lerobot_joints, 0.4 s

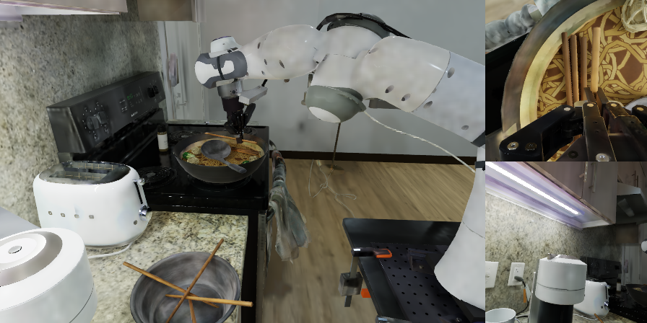R joints -13 69 -63 -58 47 97 -35, 521 -533 118, -17 -1 -99, 46 88 -9, 7. Camera 462 489 491, 4 -91 -41, -100 -5 0
{"j1.pos": -12.9, "j2.pos": 69.0, "j3.pos": -62.6, "j4.pos": -57.6, "j5.pos": 47.5, "j6.pos": 97.0, "j7.pos": -34.6, "grip.pos": 8}

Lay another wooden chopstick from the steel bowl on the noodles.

{"j1.pos": -14.6, "j2.pos": 72.0, "j3.pos": -61.5, "j4.pos": -54.9, "j5.pos": 47.2, "j6.pos": 97.6, "j7.pos": -34.5, "grip.pos": 0}
